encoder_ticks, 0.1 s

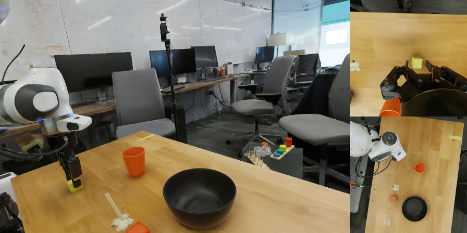R joints 19 26 3 -148 -20 173 36, 376 190 28, 0 0 -100, -10 99 0, 59. Camera 311 -454 356, 58 77 -27, 78 -62 -10
2267,2343,2083,369,1816,4019,2459,59

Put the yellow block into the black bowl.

2279,2367,2070,379,1811,4034,2464,60
